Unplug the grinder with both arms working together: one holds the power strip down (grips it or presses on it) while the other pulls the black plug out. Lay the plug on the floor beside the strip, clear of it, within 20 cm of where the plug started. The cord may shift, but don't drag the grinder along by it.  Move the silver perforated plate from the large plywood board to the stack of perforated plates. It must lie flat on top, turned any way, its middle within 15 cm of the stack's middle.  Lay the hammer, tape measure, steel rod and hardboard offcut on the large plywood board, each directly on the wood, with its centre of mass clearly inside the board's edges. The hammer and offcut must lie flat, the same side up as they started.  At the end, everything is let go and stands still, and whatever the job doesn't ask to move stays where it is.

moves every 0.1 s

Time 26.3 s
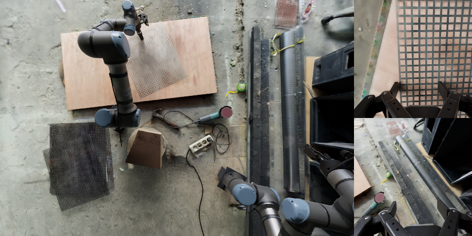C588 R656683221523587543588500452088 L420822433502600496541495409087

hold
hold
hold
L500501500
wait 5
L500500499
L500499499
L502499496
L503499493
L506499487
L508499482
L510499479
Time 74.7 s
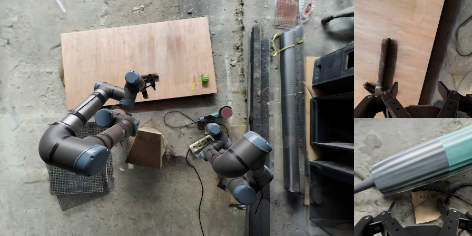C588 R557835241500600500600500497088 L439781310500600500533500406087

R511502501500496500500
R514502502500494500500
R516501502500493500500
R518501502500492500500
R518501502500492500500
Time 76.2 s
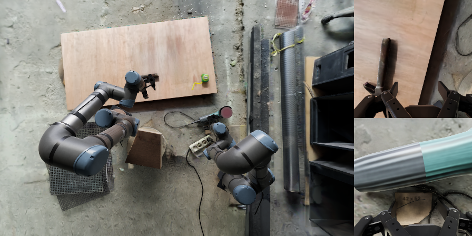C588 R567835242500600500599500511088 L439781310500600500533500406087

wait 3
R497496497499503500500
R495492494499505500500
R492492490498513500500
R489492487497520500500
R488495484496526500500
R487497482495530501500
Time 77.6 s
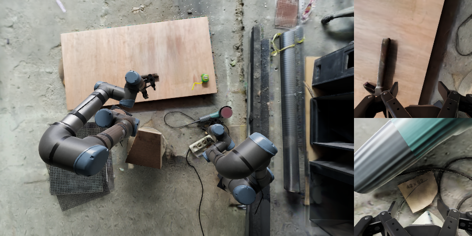C588 R561834234497600493595500468088 L439781310500600500533500406087

R496504495499508500500
R498502498499504500500
R499501499
hold
hold
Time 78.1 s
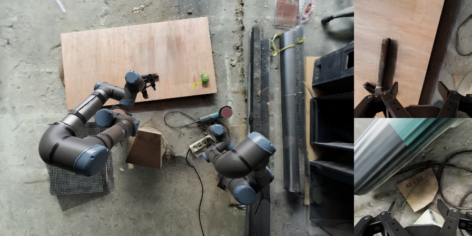C588 R560834233497600492593500463088 L439781310500600500533500406087

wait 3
R500502501
R500505501
R500506501
R499506501
R504504504501497500500
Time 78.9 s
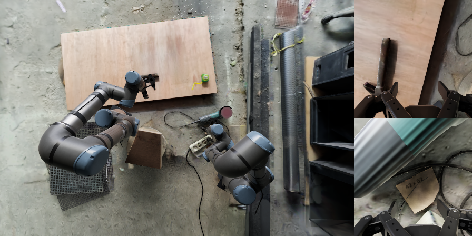C588 R560836233497600491593500463088 L439781310500600500533500406087

R508502506502494500500
R512501509502490500500
R514501512503487499500
R512500513503483499500
R510500514504481499500
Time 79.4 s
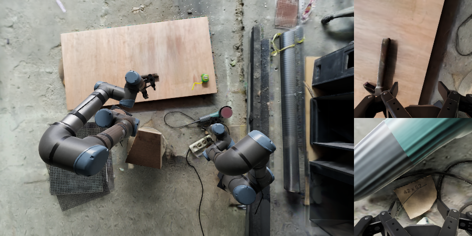C588 R563836236498600493596500473088 L439781310500600500533500406087

R508500514504479499500
R506501514504478499500
R504501513504477500500
R502500512504477500500
R501500512504477500500
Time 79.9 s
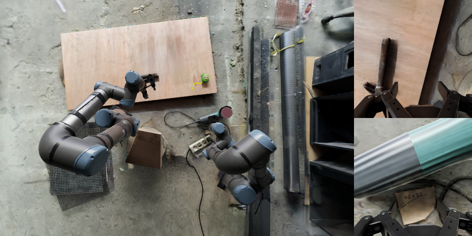C588 R565836240500600497600500495088 L439781310500600500533500406087

R501500512504477500500
R500500509503482500500
R500500506502488500500
R500500504502493500500
R500500502501497500500
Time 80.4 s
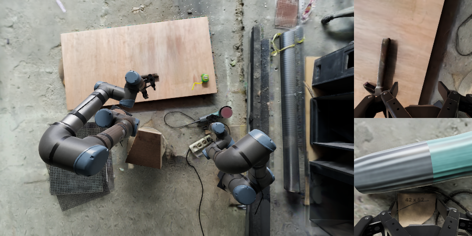C588 R565836242500600499599500512088 L439781310500600500533500406087

hold
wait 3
R500499502
R500498504
R500498504
R500498504
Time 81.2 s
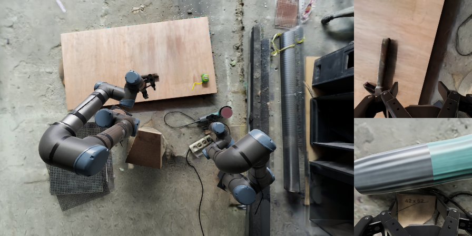C588 R565836243500600500599500513088 L439781310500600500533500406087

R499498503500500500460
R499498502500500500460
R499498501500500500460
hold
R500499500500500500460
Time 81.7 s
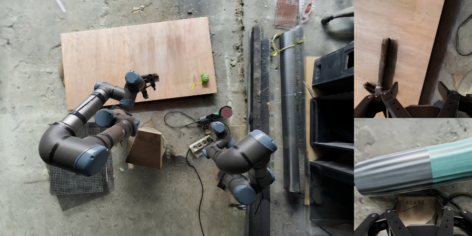C588 R565836243500600500599500513076 L439781310500600500533500406087

R500500500500500500460
R500500500500500500460
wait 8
R499494499
R498488498
R495479497
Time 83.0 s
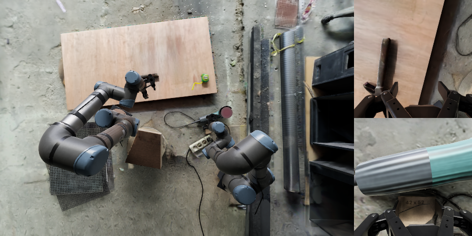C588 R565834243500600500599500513076 L439781310500600500533500406087

R493472495
R490466490
R489463485
R488459479
R488456476
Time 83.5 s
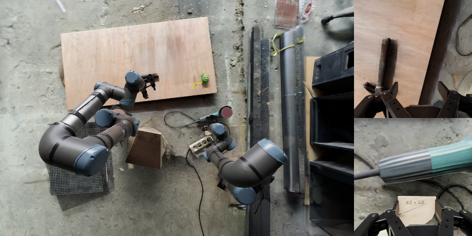C588 R562824240500600500599500513076 L439781310500600500533500406087

R493450479
R498446484
R509442494
R518441502
R523445507
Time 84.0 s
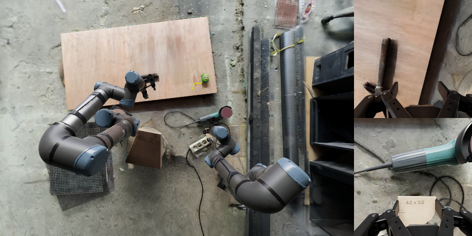C588 R562808237500600500599500513076 L439781310500600500533500406087

R525450509
R519464508
R513476505
R507487503
R504493502
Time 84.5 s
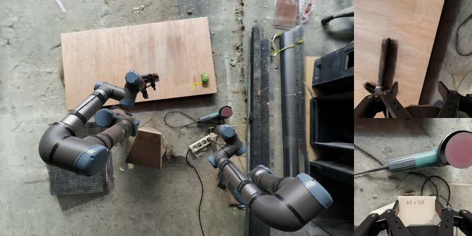C588 R567798239500600500599500513076 L439781310500600500533500406087

R502497501
hold
hold
hold
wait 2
R488502514
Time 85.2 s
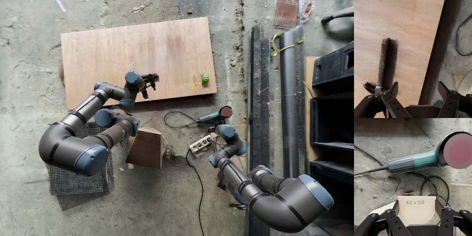C588 R568798239500600500599500513076 L439781310500600500533500406087

R477503528500502500490
R462506549500504500490
R450507565500505500490
R441509577500506500490
R435510585500507500490
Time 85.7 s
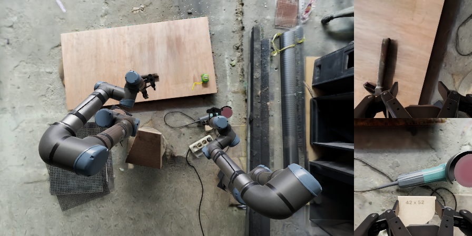C588 R556799254500600500600500509076 L439781310500600500533500406087

R433511588500507500490
R431511590500507500490
R431511590500507500490
R431511591500507500490
R431511591500507500490
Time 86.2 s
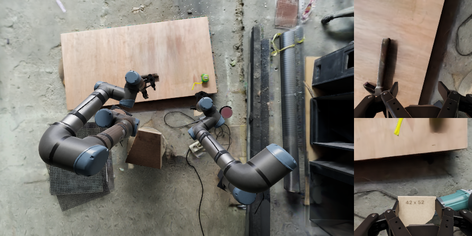C588 R536801281500600500600500502076 L439781310500600500533500406087

R431511591500507500490
R431512590499507500490
R432512589499507500490
R440517578499506500490
R449521568500505500490
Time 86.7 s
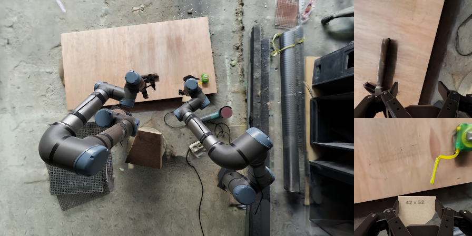C588 R516804308500600500600500495076 L439781310500600500533500406087

R461525552500504500490
R471527540500503500490
R479529530
R485531524
R489533520
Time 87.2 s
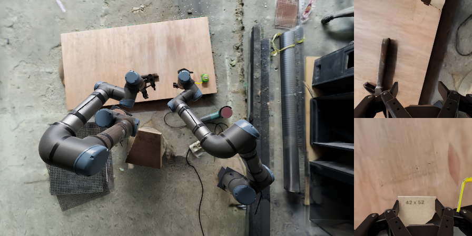C588 R507812321499600500600501492076 L439781310500600500533500406087

R491534517
R494527512
R496520507
R498512504
R499507502
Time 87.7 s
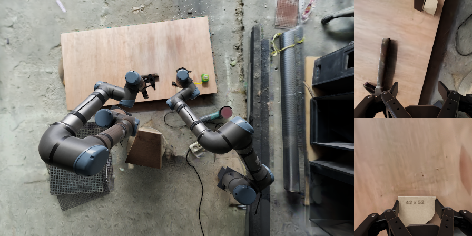C588 R505819324499600500600501492076 L439781310500600500533500406087

R500505501
R500504500
R501503499
R501502499
hold
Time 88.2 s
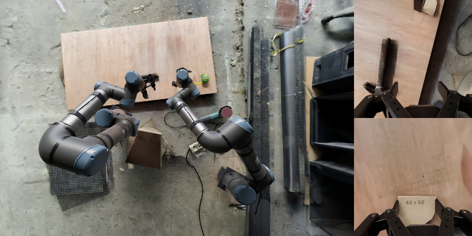C588 R505820325500600500600500492076 L439781310500600500533500406087

R500500499500500500514
R500499500500500500512
R500498500500500500512
R500497500500500500512
R501480499500501500512
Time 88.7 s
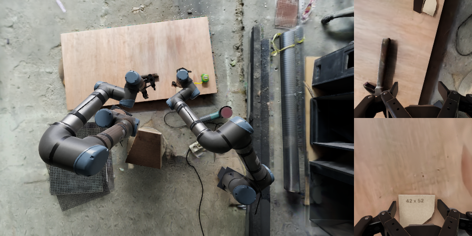C588 R505820324500600500600500492088 L439781310500600500533500406087

R501463497
R511443484500506500500 L514499488500499498500
R520429471500511500500 L527498476501499496500
R534437450500518500500 L548496459502498493500
R545449433500524500500 L563495445504497491500
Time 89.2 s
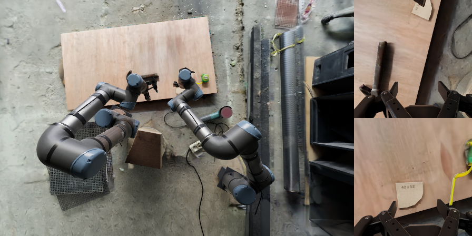C588 R509805318500600499599500483088 L445780305503600501534500406087

R553465420500529500500 L574494435504497489500
R558477412501531500500 L581493428505497488500
R561485408501533500500 L584493424505497487500
R563489406501533500500 L585493422505497487500
R563491406500534500500 L586493421505496486500
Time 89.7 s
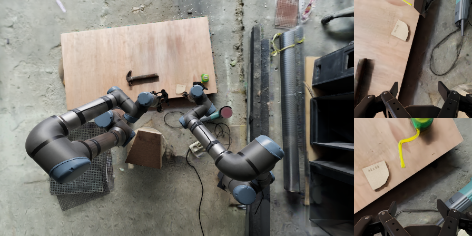C588 R527798292500600500588500453088 L469779285515599507537501407087

R564491405500534500500 L586494420505496486500
R564492405500534500500 L584499419505496486500
R563492405500534500500 L583504417505496486500
R561494404501531500500 L579513415505497486500
R559496402501529500500 L576519413505497486500
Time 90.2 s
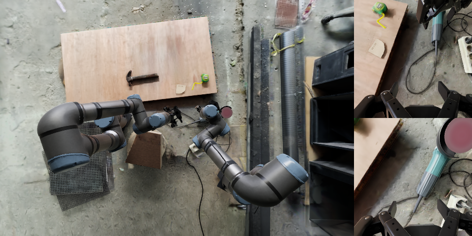C588 R546796263501600499567499425088 L494779261528595513541501409087

R554501400501524500500 L571528411506497486500
R549505398501520500500 L566535410506496486500
R542509398500515501500 L561543410506496486500
R537513399500510501500 L557549410506496487500
R529513411500506501500 L553553410506496487500
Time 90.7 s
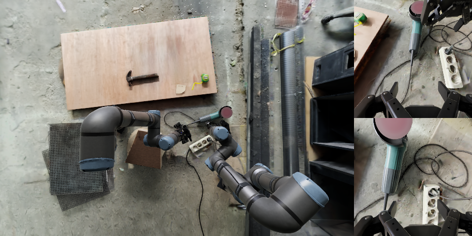C588 R560798233500600500551500414088 L514789235540589520544501410087

R523513423500503501500 L551556410506496487500
R515509446 L549556412506496487500
R509505466 L548555414506497487500
R504502482 L541549425505497489500
R501501492 L535542435505498490500
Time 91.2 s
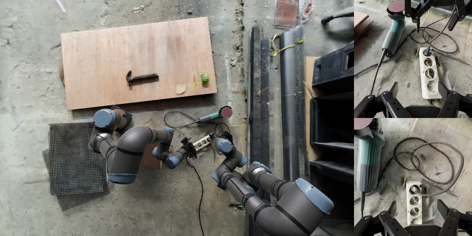C588 R565801217500600500549500413088 L529805210550582528548500412087

R500500497 L524530455503498493500
L515519471502499495500
L508510484
L504505492
L502502497
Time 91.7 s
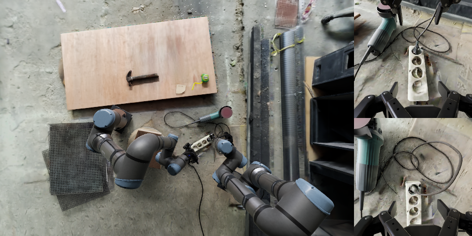C588 R565801216500600500549500413088 L534811201554579530549500413087

hold
hold
hold
hold
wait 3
R500508499500500499465 L505512503
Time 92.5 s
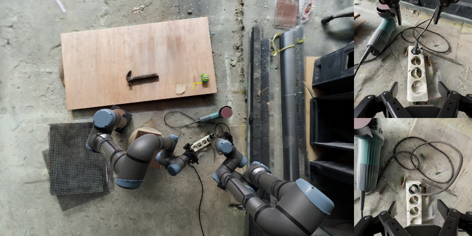C588 R565801217500600500549500413088 L534811200554579530549500413087

R499515499500501499465 L511524505500501501500
R499522500500501499465 L517537507500502501500
R499526499 L522546509
R499528500500501500477 L524547510500503500500
R499529500500501500492 L523545510
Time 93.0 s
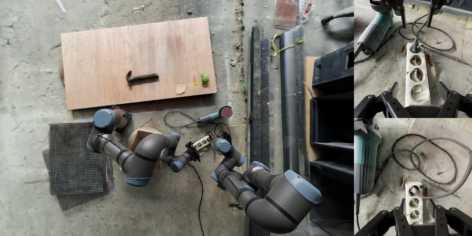C588 R564807217500600500548500412053 L539822203554579529547500412087

R499529500 L522540510
R499528499 L521536510
R500528499 L516526508
R500527499 L511517505
R500527499 L507510503500500500460
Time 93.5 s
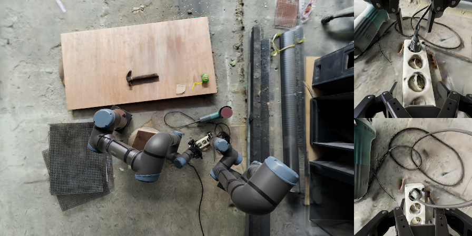C588 R564815217500600500548500412053 L544831205555579529546500411087

R500527499 L503505501500500500460
R500527499 L502503500500500500460
R500527500
R500521500 L501501500500500500460
R500514500 L500500500500500500460
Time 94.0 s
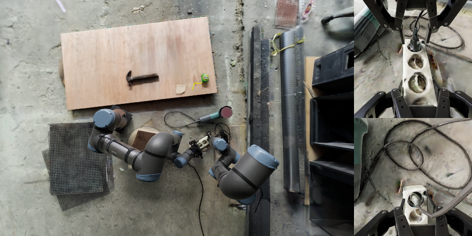C588 R564823217500600500548499412053 L545832205555579529546500411064

R500508500500500500460 L500500500500500500460
R500504500500500500460 L500500500500500500460
R499502500500500500460
hold
R499500500501500500460
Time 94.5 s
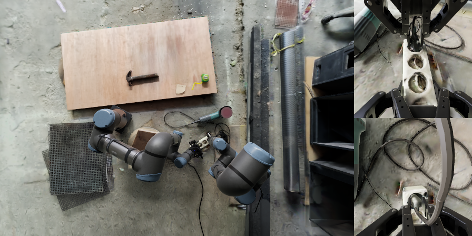C588 R564825217500600500548499412026 L545832205555579529546500411064

R499500500501500500474
R500500500500500500476
R500500500500500500476
R500500500500500500476
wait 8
R500495500
R500489500
R500484499
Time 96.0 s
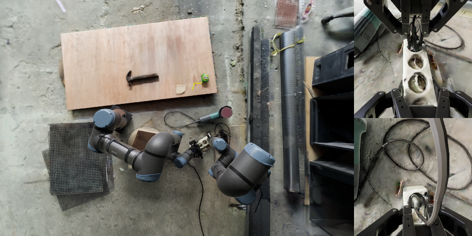C588 R564824217501600500548500412025 L545832205555579529546500411064

R499481500
R500475499
R500469499
R500464499
R500460499
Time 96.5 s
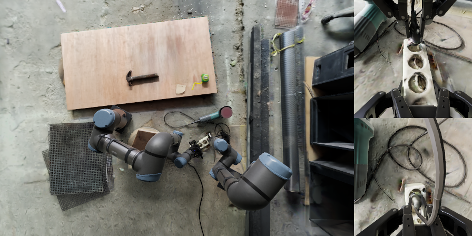C588 R564816217501600500548500412025 L545832205555579529546500411064

R500468499
R501478499
R501487500
R500493500
R500497500
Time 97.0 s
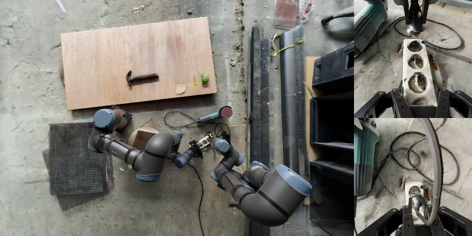C588 R564810217501600500548500412025 L545832205555579529546500411064

hold
hold
hold
hold
hold
R510502497494497509490 L499500500500500501524
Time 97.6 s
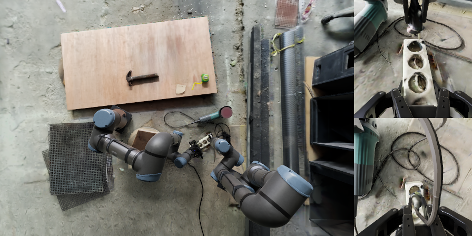C588 R564809217500600500548500412025 L545832205555579529546500411064

R521504494488495518490 L499500500500500501524
R532506490481493527490 L498499500500500501524
R539507488477491533490 L498498500500500501524
R542507487475490538490 L496481499500500500523
R545506487474490540490 L495463498500500500508
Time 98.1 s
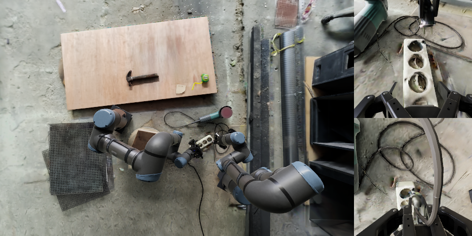C588 R574811213476595479555495417025 L545831205554579529546500411087

R546506487474490541490 L497442493497496501500
R547506487473491542490 L500427489495491503500
R543510488476493537490 L510436483489481506500
R539514489479494533490 L518449477485473509500
R531519491485496525490 L527467473481467511500
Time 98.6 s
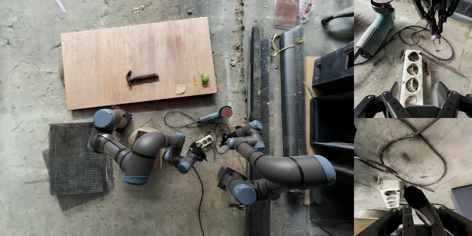C588 R587814209447570452565497424024 L547815202547583529558496418087

R525523493489497518490 L533481471479463512500
R519526494493498511490 L536491470478460513500
R514528495496499507490 L538496471478459514500
R512530496498500504490 L538499470478458514500
R510531496 L538502470477458514500
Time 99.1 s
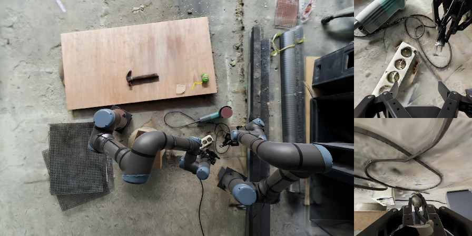C588 R593822208440559446566500425024 L558812193524594523586490450087

R507524497 L538502470477458514500
R505517498 L538502470477458514500
R503510499 L536502472479461514500
R502505499 L533502474480464513500
R501503500 L524501481486474509500
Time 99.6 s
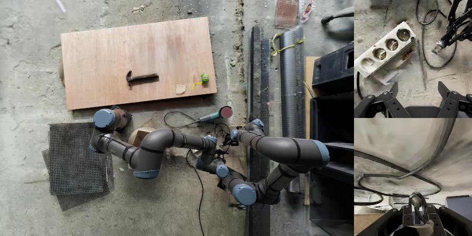C588 R594827207439559447566500425024 L569813184504600506599496490087

L515501487491483506500
L508500493495490504500
L503500496498495502500
hold
hold
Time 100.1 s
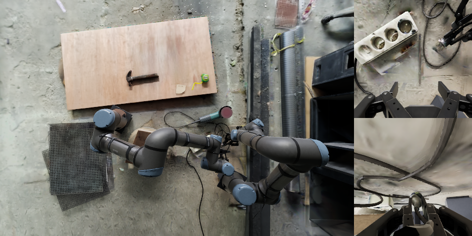C588 R594827207439559447566500425024 L572813182500600500600500502087

hold
hold
hold
R500499500500500500529
R500499500500500500529
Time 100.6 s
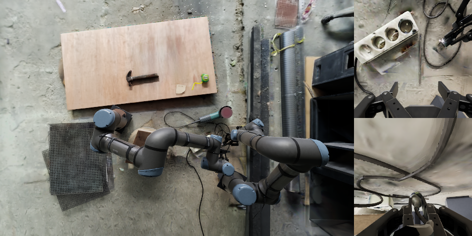C588 R594827207439559447566500425024 L572813182499600500600500503087

R500498500500500500529
R500497500500500500529
R506484505500500500524
R512471510500500500508
R522452518502500498500 L504511503500501500460
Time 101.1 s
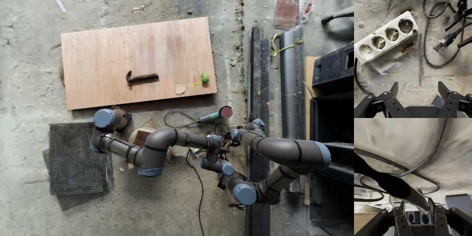C588 R595824208439559446566500425053 L572813182499600500600501502087

R530437525503500496500 L508523505500502500460
R538426529510500489500 L511536507500502500460
R543420530515501482500 L514545510500503500490
R547418530521501475500 L512545509500502500460
R549417529525502470500 L510542507500502500460
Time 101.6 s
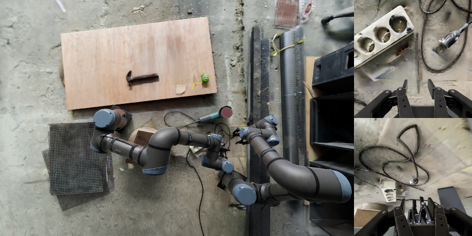C588 R607803217448572454566500425053 L575823183500600500600500500048

R549419527527502468500 L507537505500501500473
R549421527528503468500 L505532504500501500475
R543431524525503471500 L503529503500500500482
R537441521522502475500 L502527502499500500494
R525459514516502483500 L502521502
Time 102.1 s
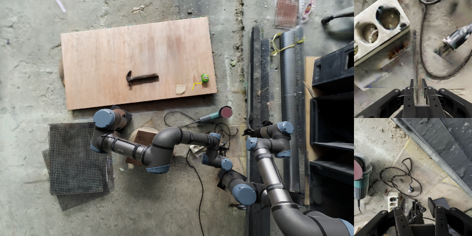C588 R620781224473593477564500424053 L576832184500600500600500499022

R516474509510501489500 L501515501
R508486505506501494500 L501509501
R504493502503500497500 L501505500
R502497501 L500503500
L500503501
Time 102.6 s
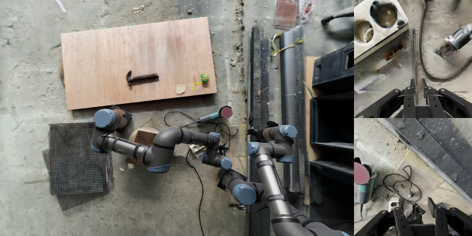C588 R623776226480597484564500423053 L576834184500600500600500499022

L500503501
L500503501
L499502501
hold
L499502501500500501478
L499502501500500501478
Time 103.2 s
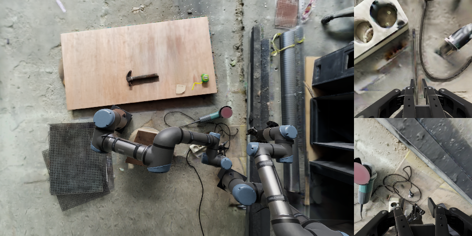C588 R623776226480597484564500423053 L576834184500600500600500499022

L499502501500500501478
L499502501
L500501501500499500488
L501501501500499500495
L501501500500499500495
